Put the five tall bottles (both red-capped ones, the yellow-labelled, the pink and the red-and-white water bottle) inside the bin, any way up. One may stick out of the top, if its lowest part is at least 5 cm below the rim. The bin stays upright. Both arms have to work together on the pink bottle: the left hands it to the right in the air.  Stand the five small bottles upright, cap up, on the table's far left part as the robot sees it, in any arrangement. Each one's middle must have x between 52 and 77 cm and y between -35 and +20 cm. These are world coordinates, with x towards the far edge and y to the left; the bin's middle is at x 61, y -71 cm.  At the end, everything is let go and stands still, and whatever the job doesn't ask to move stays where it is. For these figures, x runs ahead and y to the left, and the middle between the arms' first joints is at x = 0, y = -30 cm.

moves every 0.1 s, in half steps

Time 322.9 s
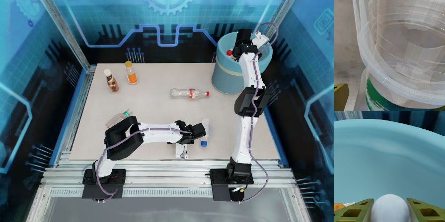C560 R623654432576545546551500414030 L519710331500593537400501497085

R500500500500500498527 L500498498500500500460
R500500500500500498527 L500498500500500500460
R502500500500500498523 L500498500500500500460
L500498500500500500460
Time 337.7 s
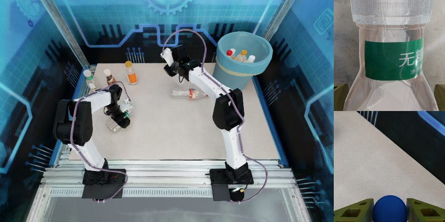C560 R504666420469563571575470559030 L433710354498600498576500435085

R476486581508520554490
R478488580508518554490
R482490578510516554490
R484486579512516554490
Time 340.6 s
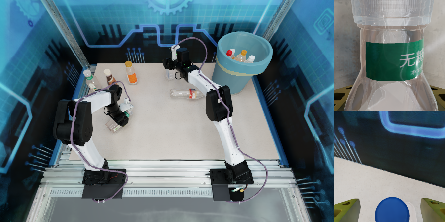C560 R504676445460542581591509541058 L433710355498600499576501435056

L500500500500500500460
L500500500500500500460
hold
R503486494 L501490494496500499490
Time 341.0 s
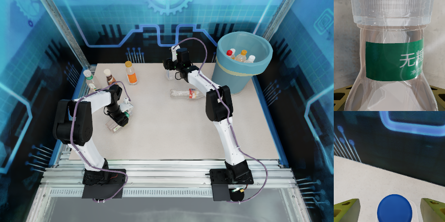C560 R504677444460542581591509541058 L433710355498600499576501435056

R506476489 L500478488494500501490
R517456470499500504500 L502456498498500500490
R525424455499502506500 L503440505502498500490
R537396443495508518500 L514434541519496497490
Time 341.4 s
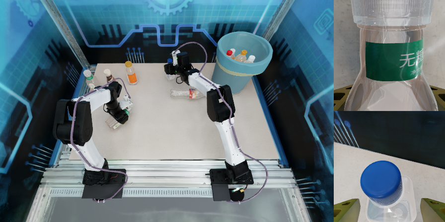C560 R506683439461549578591510540058 L434706358498600501576502435056

R545378440494514527500 L523432574535494493490
R566414425473528545500 L541432619556492488490
R589460416455540558500 L557430662573490483490
R609500403439554572500 L573420691588488477490
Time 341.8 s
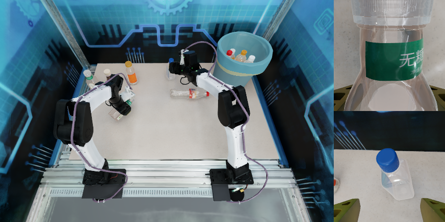C560 R515674426461553576591533524058 L439700373501597522577514438056

R619518392429564581500 L581414704595486470490
R617518382429572586500 L586416699594484463490
R611508377430578591500 L587418693593484459490
R613506381434586591500 L590414681594484453490
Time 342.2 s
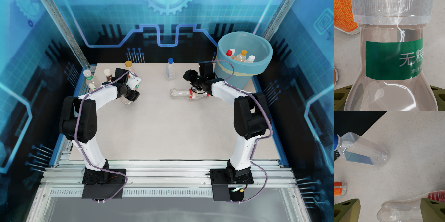C560 R535681408465564568571566475058 L450694398510581558583526451056

R616510386436592592500 L594402674597486448490
R626518401445594585500 L582406644589488448490
R632524412450594578500 L570416615576492453490
R618518439465578560500 L554422587565494457490
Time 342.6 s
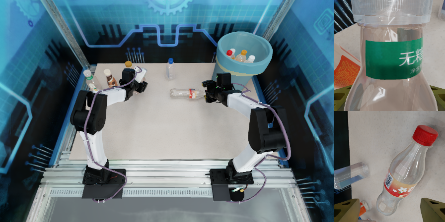C560 R556687393472570566519571433058 L460691417518556581590523463056

R599510460477562543500 L546430570558494462490
R559506484488538527500 L540434555552496465490
R531508498496522514500 L538438544547498467490
R512500504499508506500 L535440538547500467490
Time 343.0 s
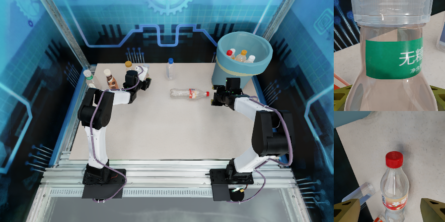C560 R566690390476572566496567426058 L465690423522541588593518468056

R506500499 L532440533547500467490
R507504497 L532442529545500466490
R507504495 L533442523545500468490
R507504495 L534442517545502468490
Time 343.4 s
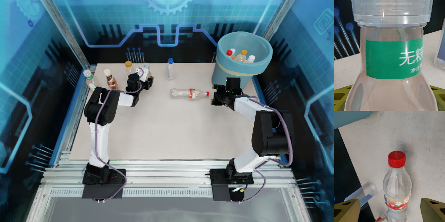C560 R566689390476570567494568427058 L469691427526526593595512471056

R507506495 L532440515545504466490
R507506495 L529442510545504466490
R505504495 L529444508545504468490
R501506494 L526464504538504473490
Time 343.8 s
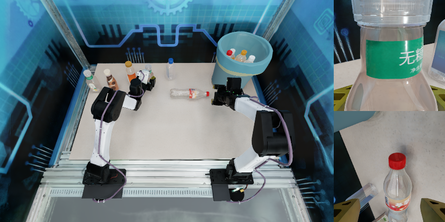C560 R566689391477570567494568427058 L472693428528512595596505471056

R501506494 L524482502532504478490
R501506494 L516488500525504483490
R499504494 L510492499518502488490
R501504494 L508492497511502492490
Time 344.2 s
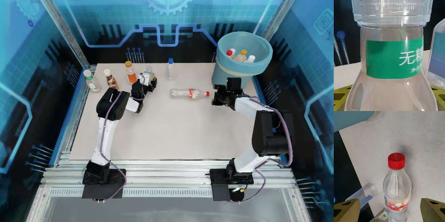C560 R566689390476571567494567426058 L474695429529504596596503471056

R501504496 L507492497509502493490
L508492497507502493490
L508492497507502495490
L507492495505502495490
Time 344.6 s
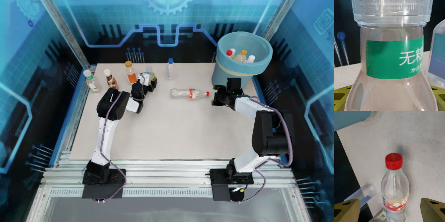C560 R566690390477572566494566426058 L474695429529503596596503471056

L507492495505502495490
L507492497505502495490
L507492497505502497490
L505492497
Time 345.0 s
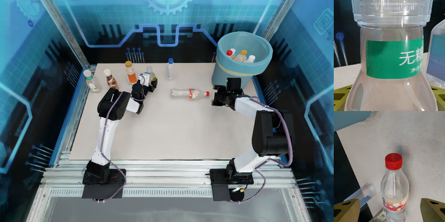C560 R567690390477572566494566425058 L475695428530501595595502470056

L502492498
L500492500
L498494500
L498494500
L498494500
L498496500
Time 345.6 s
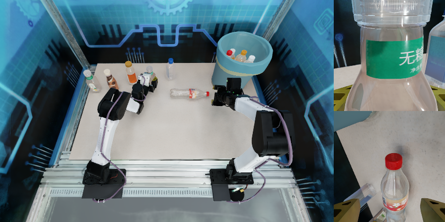C560 R567690390477572566494566425058 L475694428530500595595501470056

L498496500
hold
R504490503512504490500
R509480505521506481500
R505478505525506479500
R500464514529504480500
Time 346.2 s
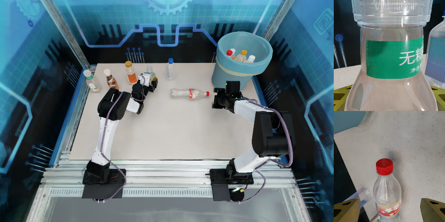C560 R567693387480572566495567426058 L475694428530500595595501470056

R494466527526502486500
R493480533520500489500
R498486530515500492500
R498490524511500492500
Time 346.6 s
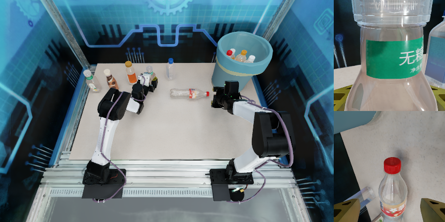C560 R567692389482569570496571429058 L475694428530500595595501470056

R497490520509500491500
R497486520511500492500
R497486520511500492500
R497486520511500492500
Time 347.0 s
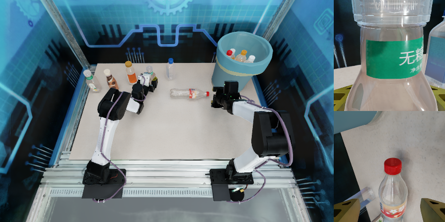C560 R567692390482569570497571430058 L475694428530500595595501470056

R498488516509500493500
R500490512507502497500
R503490508
R501494506
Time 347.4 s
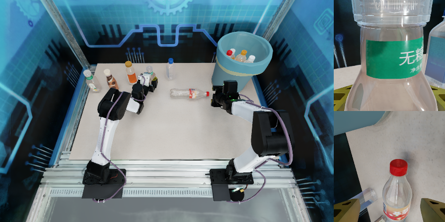C560 R566691391484567573499573432058 L475694428530500595595501470056

R499496504
R500496502
R500496502
R498496502
hold
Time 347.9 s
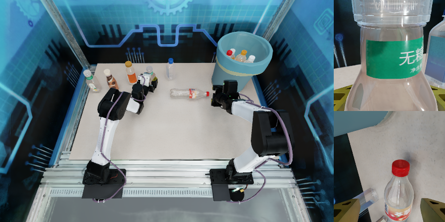C560 R567691392484566573499574433058 L475694428530500595595501470056

hold
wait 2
R498516512496500499500
R496528524492500499500
R493554546488500500500
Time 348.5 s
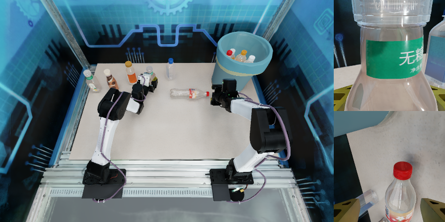C560 R566692394484567573499573432058 L475694428530500595595501470056

R492572557484500500500
R492574553484500500500
R492564543488500498500
R494542525492500499500
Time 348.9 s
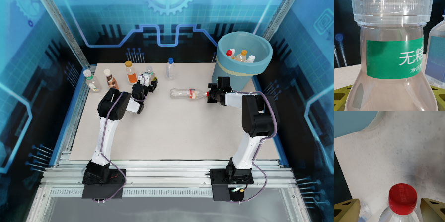C560 R565703404484572567500568427058 L475694428530500595595501470056

R498530516494500499500
R501518506
R502512500
R503510496
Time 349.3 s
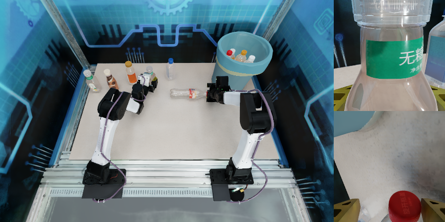C560 R564705406484573567500568426058 L475694428530500595595501470056

R503510496
R503510496
R503510496
R503510496
R503510496
R503506496
R503504496
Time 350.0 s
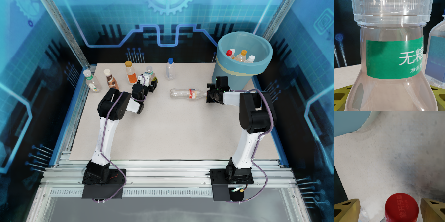C560 R564706406484573566500567426058 L475694428530500595595501470056

R503502496
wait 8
R500502498498500500460 L500500502500500498526
R500502498498500500460 L500500502500500498526
R500502498498500500461 L500500500500500500522
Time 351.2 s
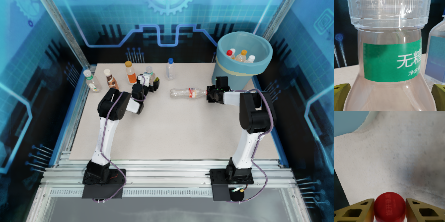C560 R564706406484574566500566425028 L475694428530500595595501470080

R500500500500500500472
R500498500500500500472
R500498502500500500472
hold
R503494492498500500490 L497492493
R504490484494502499490 L494484485502500498500
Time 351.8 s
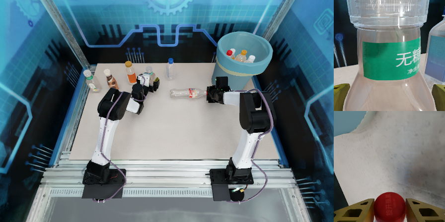C560 R564707405484575565500566424028 L475695428530501595595501470081

R511468469491504495490 L487468462500500500500
R519446456490506488490 L482446447
R529412444492508473490 L482418441500498498500
R531392438494510457490 L486402443500498498500
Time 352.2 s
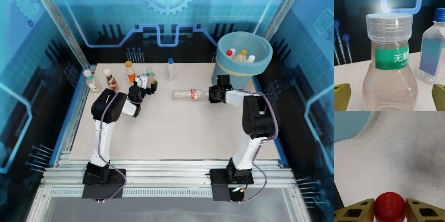C560 R567703400489579561501561421028 L472690420530504595595501470081

R527370453502506444490 L490408448490496502500
R526356472508500434490 L493432452477496507500
R534334491514496429490 L486460441458496512500
R543320498517494424490 L478482428445498516500
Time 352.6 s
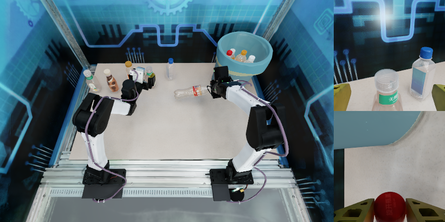C560 R569680397514575565521562424028 L471666410530503595595502470081

R545310495516492421490 L467494410436498521500
R544308490514490421490 L460498399434498521500
R543310480506490418490 L459512395434500521500
R545312470499488413490 L459526395434500521500
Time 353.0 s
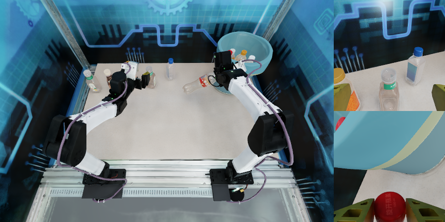C560 R573652399534561572547556431028 L466650396529520593595502470081

R544312460488486405490 L468536416445500516500
R544314450478486400490 L475526438460500512500
R538328445470486401490 L487516468475500506500
R532350446464488402490 L492504489488500502500
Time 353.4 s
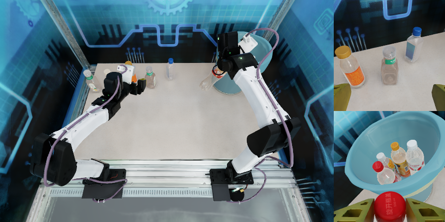C560 R577622396550544574571528435028 L462651386528535590595502470081

R520398462468492427490 L496500499492500501500
R507442483475494450490 L498496502
R503484494480498469490 L497496504
R501500496487498480490 L497494504
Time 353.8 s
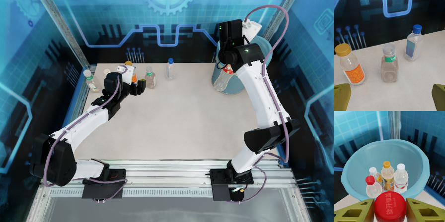C560 R578611393557538573577506436028 L462652386528536589595502470081

R501502496492500489490 L497492504
R499498496497500493490 L497494504
R499498496499500494490 L497496504
R498496498
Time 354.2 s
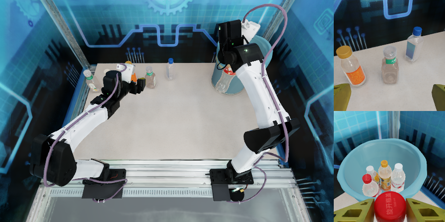C560 R579611393558538572577501437028 L462650386528536589595502470081

R498496498 L500508500
L502506500
L502504502
hold
